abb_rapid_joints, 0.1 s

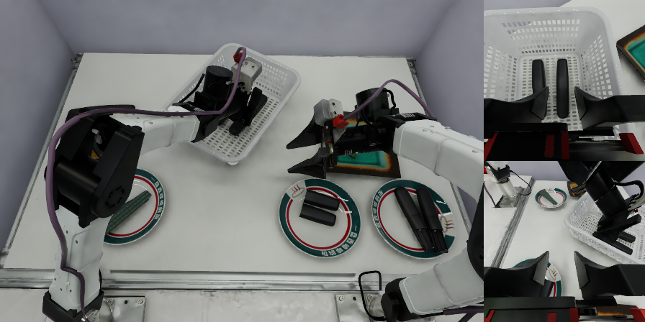R joints 6 96 58 -27 -73 -66, 310 -117 145, 1 96 -26, 100 -1 1, 54. L joints -30 130 88 14 6 4, 518 -18 69, 70 -53 -48, -61 -79 0, 57. Camera 1 5 707, 47 -1 -88, -2 -100 1
T_ROB_R: MoveAbsJ [6.0,96.1,57.6,-27.3,-73.4,-65.9], vmax, fine, tool0;
T_ROB_R: g_MoveTo 54.2;
T_ROB_L: MoveAbsJ [-30.1,130.3,87.9,13.8,5.9,3.5], vmax, fine, tool0;
T_ROB_L: g_MoveTo 57.3;

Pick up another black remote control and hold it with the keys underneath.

T_ROB_R: g_MoveTo 54.4;
T_ROB_L: MoveAbsJ [-30.3,133.9,93.7,3.2,5.3,4.1], vmax, fine, tool0;
T_ROB_L: g_MoveTo 58.2;
